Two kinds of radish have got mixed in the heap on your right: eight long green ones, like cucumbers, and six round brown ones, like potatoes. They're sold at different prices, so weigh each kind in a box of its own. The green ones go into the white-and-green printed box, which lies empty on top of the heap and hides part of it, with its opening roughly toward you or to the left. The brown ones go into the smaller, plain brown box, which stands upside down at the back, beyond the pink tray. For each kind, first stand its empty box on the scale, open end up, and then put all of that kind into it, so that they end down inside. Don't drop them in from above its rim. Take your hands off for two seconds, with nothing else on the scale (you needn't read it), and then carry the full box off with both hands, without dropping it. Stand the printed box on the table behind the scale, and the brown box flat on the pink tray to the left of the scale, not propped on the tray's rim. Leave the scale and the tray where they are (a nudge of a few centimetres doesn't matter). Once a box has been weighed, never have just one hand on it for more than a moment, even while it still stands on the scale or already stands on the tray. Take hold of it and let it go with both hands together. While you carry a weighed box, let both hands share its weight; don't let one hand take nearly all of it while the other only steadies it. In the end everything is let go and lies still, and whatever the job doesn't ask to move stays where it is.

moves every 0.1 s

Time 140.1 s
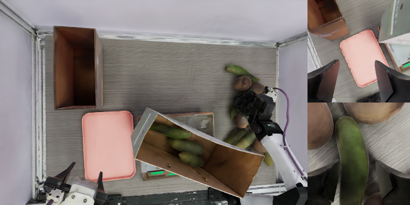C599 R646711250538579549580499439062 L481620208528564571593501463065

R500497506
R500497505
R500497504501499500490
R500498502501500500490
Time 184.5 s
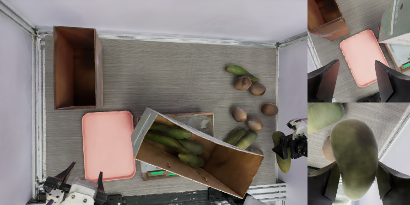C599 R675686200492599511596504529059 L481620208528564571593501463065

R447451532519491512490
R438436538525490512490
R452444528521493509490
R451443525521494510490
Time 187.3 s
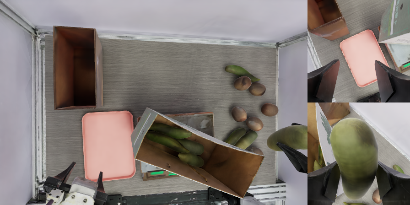C599 R600599230427533560564502577059 L481620208528564571593501463065

R459442484515488512490
R453441476516487513490
R456449473513488512490
R454452470513489510490
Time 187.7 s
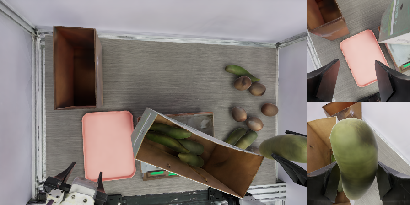C599 R587592226419525553556505583059 L481620208528564571593501463065

R456453467513489509490
R459457465513491508490
R462460464513492507490
R463465466512493505490
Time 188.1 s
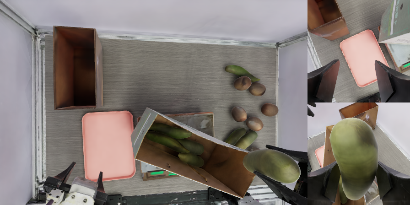C599 R574590218414524544547507588059 L481620208528564571593501463065

R465478470511494503490
R467490477509495501490
R472497482508496500490
R478501491509497499490
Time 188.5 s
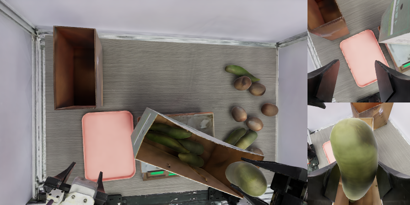C599 R563597210413532537542509590059 L481620208528564571593501463065

R483504498510498499490
R486507503511499498490
R487509503512498498490
R487507502513497499490
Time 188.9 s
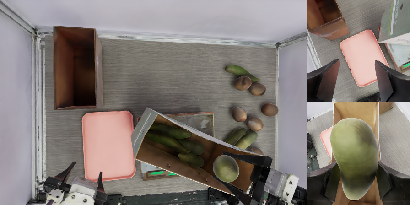C599 R560611211417545534542511590059 L481620208528564571593501463065

R487507501513497500490
R489506501513497501490
R489506501513497501490
R489507502513497501490
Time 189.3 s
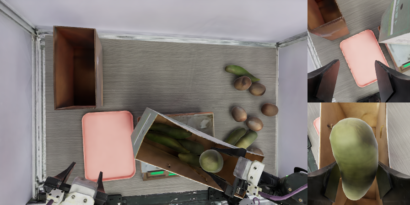C599 R559626210422555530542510590059 L481620208528564571593501463065

R490508502513497501490
R491510502512497501490
R491510502511497501490
R491495503512497504490
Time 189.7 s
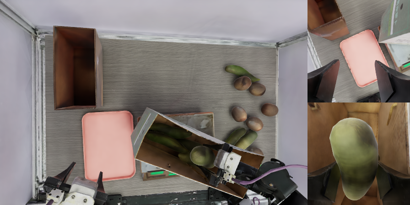C599 R560640209428564527542509590059 L481620208528564571593501463065

R491493504512496504490
R492493505512497505490
R493497505511497504490
R493500504510498504490
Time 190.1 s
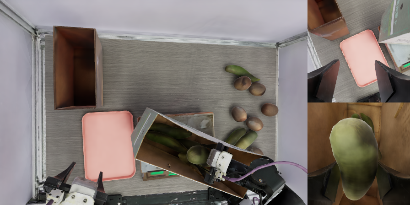C599 R560646207430566525540508591059 L481620208528564571593501463065

R493497505509498504490
R493493506510499505490
R493489507510500505490
R493488508510500506490
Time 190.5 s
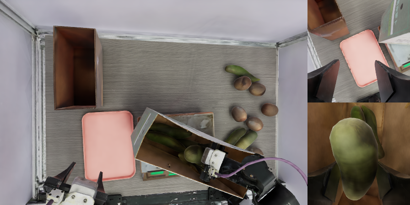C599 R561651207432569524540508592059 L481620208528564571593501463065

R493487507509500506490
R493487507509500506490
R493486507509500506490
R492485507509500507490
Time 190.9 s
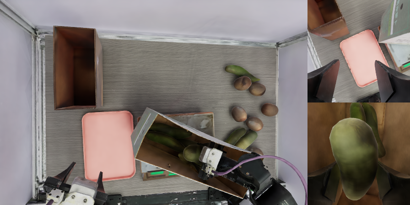C599 R561654206434571523540508591059 L481620208528564571593501463065

R492482507509500507514
R491480507510499508509
R490477507510499509508
R491478508509500508500
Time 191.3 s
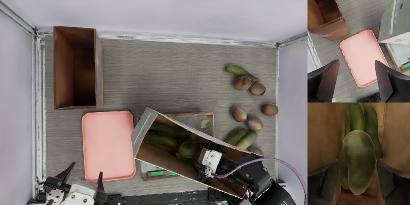C599 R560653206432569524538505592066 L481620208528564571593501463065

R493483506507501507500
R494487504505501506500
R495489504504501505500
R497494502502500503500
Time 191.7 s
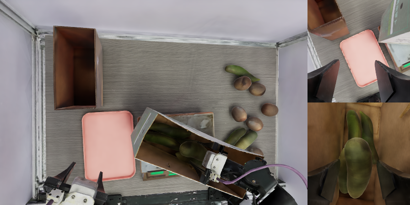C599 R559649208429564529539501592066 L481620208528564571593501463065

hold
R499505499
R500505498
R500505498
R500505498
R500505498
R500505498
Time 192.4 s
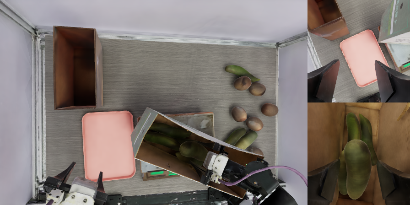C599 R559648208428563529539501592066 L481620208528564571593501463065

R500505498
R500505498
R500504499
R500503500
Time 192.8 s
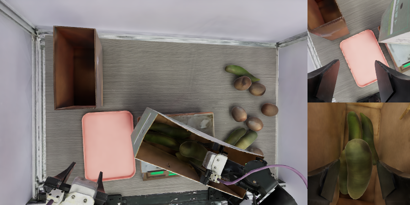C599 R559649208428564528538502592066 L481620208528564571593501463065

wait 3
R500498501
R500498501
R500498501
R500498500
R500498500
R500498500
R500498500
hold
R500498500
R501486498500500501500
R502473495498500501500
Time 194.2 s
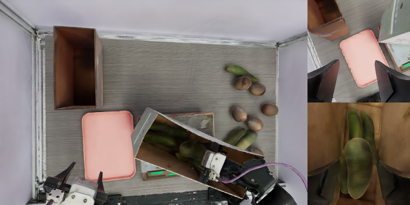C599 R559649207429565527538503592066 L481620208528564571593501463065

R506451491498500501473
R508435489497499502473
R514431486497499503480
R519437484495500503500
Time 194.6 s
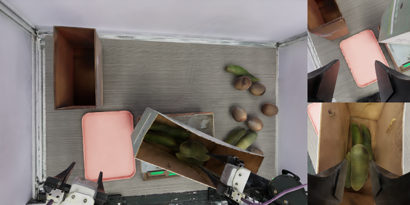C599 R560627207425560529537502593040 L481620208528564571593501463065

R524446484495500503500
R525450484495500504500
R531465493494504506500
R535477502492508508500
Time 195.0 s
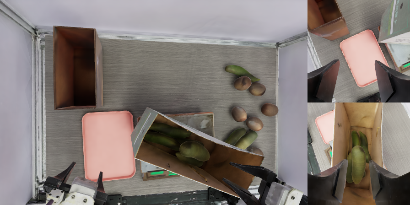C599 R567609206422553532540504591040 L481620208528564571593501463065

R536490508491510508500
R535492514491512508500
R532492518493512509500
R523493513495509507500
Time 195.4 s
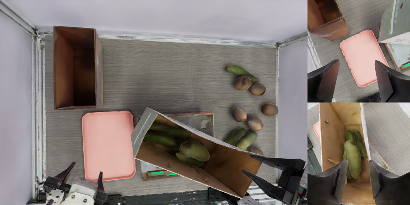C599 R580607212423550540553513584040 L481620208528564571593501463065

R524500516493510507500
R525504518492511507500
R520505515493509506500
R525508519492512506500
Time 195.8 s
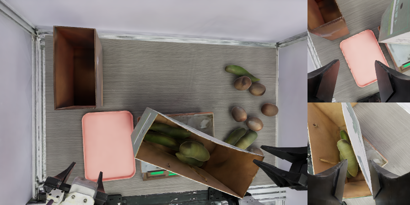C599 R588609218426550545562522576040 L481620208528564571593501463065

R526508518493512507500
R520504513495510506500
R526506513495512506500
R526506511496513506500
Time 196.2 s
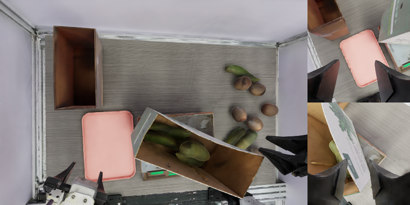C599 R596614223430552550569531565040 L481620208528564571593501463065

R520504507497510505500
R525509507496512505500
R526511507495513505500
R521510504496510504500
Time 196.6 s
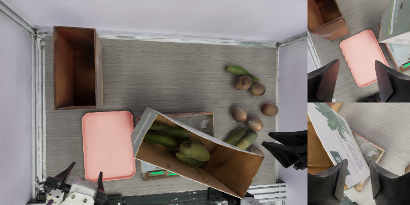C599 R604619225435554554575539553040 L481620208528564571593501463065

R524513504495512504508
R524517503495513503508
R519514501496511503506
R524516500495513502505
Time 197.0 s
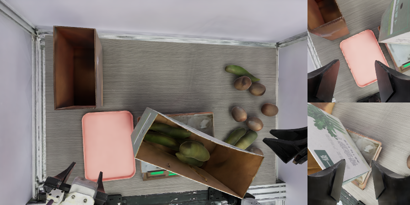C599 R611626226439556556579546541048 L481620208528564571593501463065

R525518500495514502500
R521516499495512501500
R525520498494514501500
R526522498493514500500
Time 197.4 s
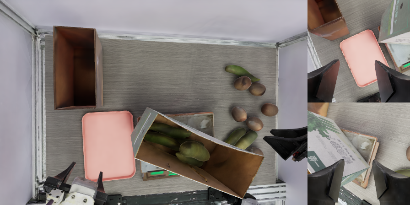C599 R617633225444559558582551528051 L481620208528564571593501463065

R521519497495512500500
R524522496493513500509
R524524494493514500509
R526526493492515500507
